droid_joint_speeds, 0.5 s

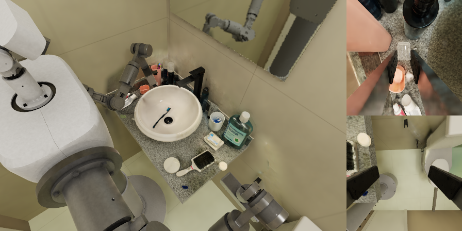R joints 120 -71 -81 -114 21 132 2, 394 -427 128, 24 1 -97, -3 -100 -2, 94. L joints 46 110 56 85 -150 98 45, 532 394 74, 28 -1 -96, -26 -96 -6, 22. Camera 71 -413 955, 37 47 -80, 79 -61 0

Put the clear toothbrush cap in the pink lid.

[0.00, 0.00, 0.00, 0.00, 0.00, 0.00, 0.00, 0.00, -0.02, -0.19, 0.63, -0.07, 0.14, 0.51, 0.81, 0.81]
